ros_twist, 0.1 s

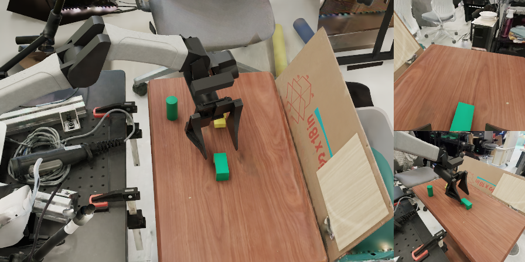R 558 -3 48, 28 -90 -34, -95 -30 0, 74. Camera 452 -809 1009, 4 67 -74, 100 -6 0

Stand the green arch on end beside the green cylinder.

twist: {linear: {x: 0.001, y: -0.021, z: -0.018}, angular: {x: 0.00, y: 0.00, z: 0.00}}
gripper: {position: 0.074}
